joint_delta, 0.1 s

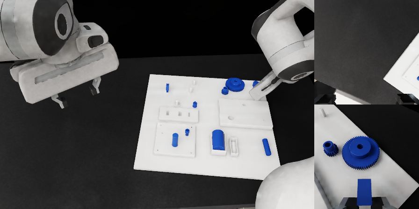R joints -33 37 20 -120 52 164 -64, 578 -380 48, 35 33 -88, 66 -75 -1, 11. L joints -8 -15 -8 -151 -12 133 12, 383 131 239, -8 -10 -99, 44 -90 5, 58. Camera -121 3 710, 70 -6 -71, -8 -100 0

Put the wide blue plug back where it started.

R485538519525520525466489 L518398508419548504532499
